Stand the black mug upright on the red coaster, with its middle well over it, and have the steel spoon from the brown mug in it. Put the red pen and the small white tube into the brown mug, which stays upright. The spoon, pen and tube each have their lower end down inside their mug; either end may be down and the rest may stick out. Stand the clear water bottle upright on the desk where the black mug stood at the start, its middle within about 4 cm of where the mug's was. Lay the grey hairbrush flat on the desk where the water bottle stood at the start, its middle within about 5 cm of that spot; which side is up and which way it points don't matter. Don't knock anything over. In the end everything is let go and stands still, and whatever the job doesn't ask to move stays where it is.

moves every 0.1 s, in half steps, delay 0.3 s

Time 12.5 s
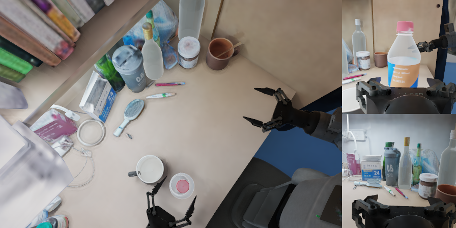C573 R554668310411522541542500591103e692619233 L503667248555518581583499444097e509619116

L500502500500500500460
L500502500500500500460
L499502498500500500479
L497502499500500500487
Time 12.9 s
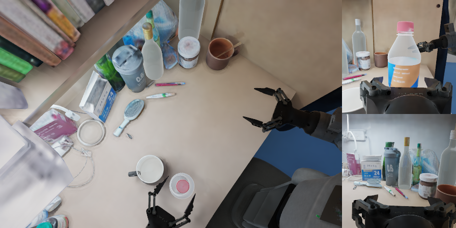C573 R554668310411522541542500591103e692619233 L503667248555518581583499444078e509619116

L498502501500500500487
L498502501500500500488
hold
hold
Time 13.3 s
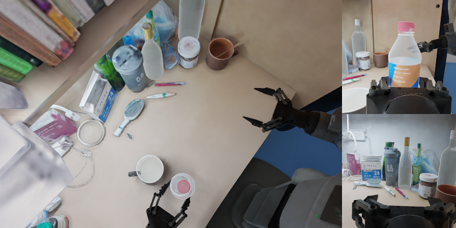C573 R554668310411522541542500591103e692619233 L503667248556518581583499444061e509619116

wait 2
L499484498
L499466498
L490448489
L481438485
L452460464503494501490
L427480448503492501490
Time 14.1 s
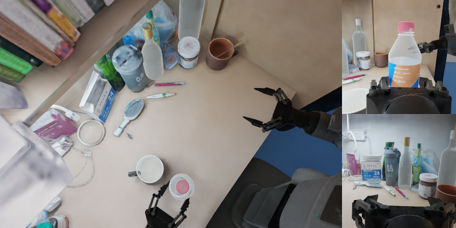C573 R554668310411522541542500591103e692619233 L503665247555519581583498444061e509618116

L397500441500482500490
L378502449500474500490
L372504459500466500490
L369504470501462502490
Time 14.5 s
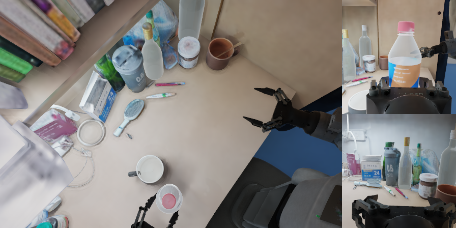C573 R554668310411522541542500591103e692619233 L492658239552518584585499447061e508610113

L389508482501464502490e511508494
L407508490501468502490e512516496
L448520496502482499490
L474530498502492499490
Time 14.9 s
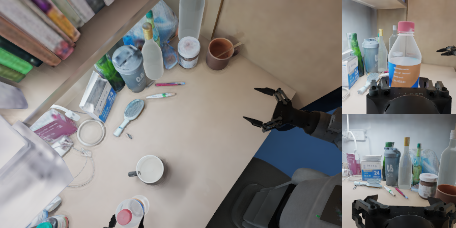C573 R554668310411522541542500591103e692619233 L467660232531519593595499469061e509608111

L489526501
L496516502
L499504503
hold
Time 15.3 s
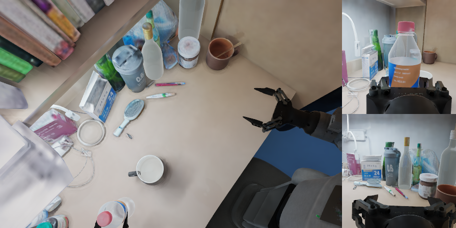C573 R554668310411522541542500591103e692619233 L457666231520519596598498480061e510613112

hold
hold
L503502501500500500533
L503502501500500500533
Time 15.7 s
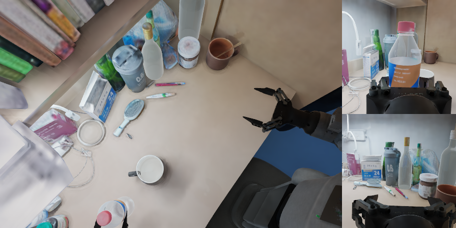C573 R554668310411522541542500591103e692619233 L456667231519518597598499481061e511615113

L503498501500500500526
L498494501501500502508
L500494500
L498494501
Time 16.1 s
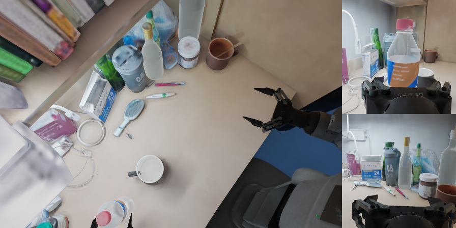C573 R554668310411522541542500591103e692619233 L456668231519518596598499481088e511615113

L498496501
hold
hold
hold
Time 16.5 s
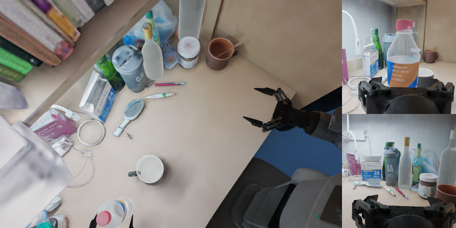C573 R554668310411522541542500591103e692619233 L456667231519518596598499481092e511614112

L496496484
L494492467
L484492440
L479490425
L456486446500496496460
L440482475501492493460
L417474519502492495460
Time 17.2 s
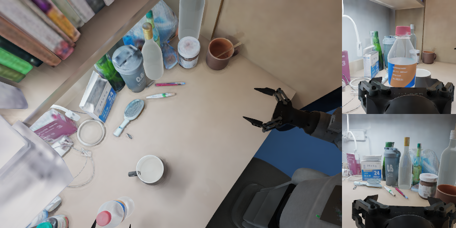C573 R554668310411522541542500591103e692619233 L455664223520517596598500480092e511611111

L401472543500492496477
L407482576490496503489
L421498589480500509500
L451510609471508518500
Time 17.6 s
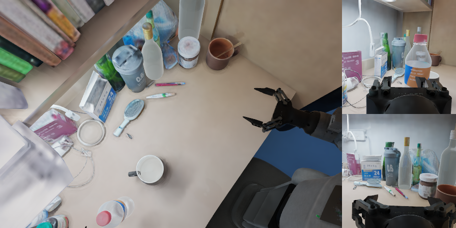C573 R554668310411522541542500591103e692619233 L442660221517517597599495483048e508614115

L475526620463514524500
L503534625460518530500
L521540625458520531500
L538546620456524532500
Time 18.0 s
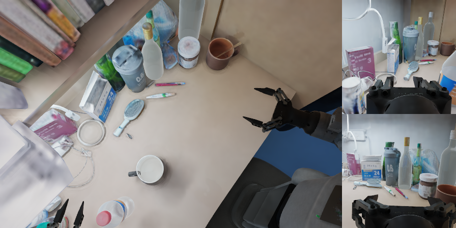C573 R554668310411522541542500591103e692619233 L429663240517536592598501482042e497621129

L545548619456526532500e457508598
L549552614456526532500e459506607
L557552612455526531500
L558556605453524531500
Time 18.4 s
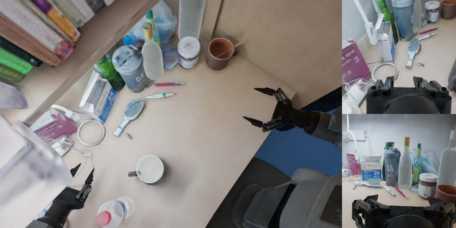C573 R554668310411522541542500591103e692619233 L432674263516568572593514466042e487621146

L560554604456524532500
L557552590460524528500
L547550577462520527500
L529538550472512519500
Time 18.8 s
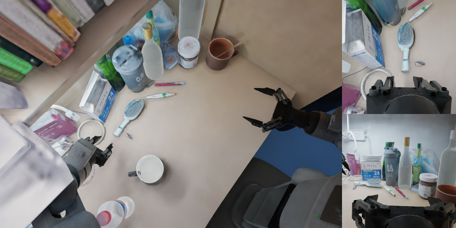C573 R554668310411522541542500591103e692619233 L442686285507590543581520445042e480620169

L524526537481510512500
L500516509490504507500
L502508504
L498504496
